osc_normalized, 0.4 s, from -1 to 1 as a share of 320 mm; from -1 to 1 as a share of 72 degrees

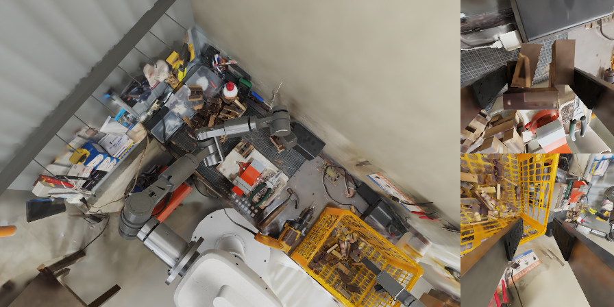R 375 -360 341, 17 62 -77, -6 78 62, 40. L 596 176 149, -2 -23 -97, -30 -93 23, 80. Camera 235 189 1533, 12 10 -99, 62 -78 0

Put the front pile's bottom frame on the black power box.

[0.000, 0.000, 0.000, 0.000, 0.000, 0.000, 0.15, 0.190, -0.208, 0.033, 0.121, -0.157, 0.191, 0.16]
